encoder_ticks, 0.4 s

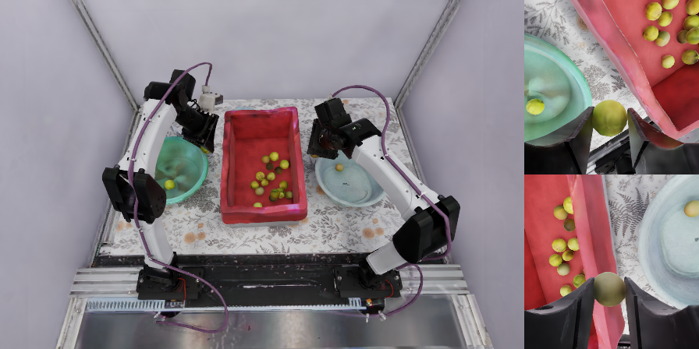R joints 26 88 85 -52 10 35, 341 -147 229, 59 10 -80, -13 -97 -21, 32. L joints -11 110 115 -80 19 15, 364 188 230, 20 -38 -90, -51 -83 24, 34. Camera -167 17 956, 50 0 -86, -1 -100 -1
2342,3052,3015,1456,2156,2441,32,1922,3298,3362,1139,2270,2220,34

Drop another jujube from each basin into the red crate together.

2479,3042,3008,1487,2191,2550,19,1820,3360,3465,1150,2237,1925,22
